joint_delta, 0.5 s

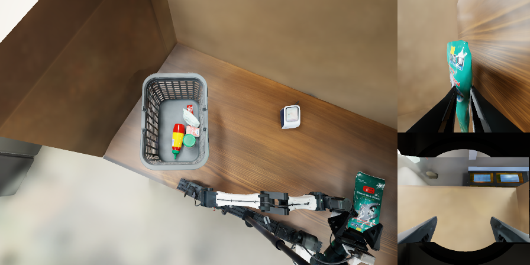R joints 2 5 24 16 -2 -1, 169 -237 448, 81 7 58, 6 -100 4, 103. L joints -68 170 144 7 21 97, 224 -468 66, 0 -96 -29, 1 29 -96, 23. Camera 92 328 1199, 17 7 -98, 41 -91 0

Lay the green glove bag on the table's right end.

L499526530482506495477
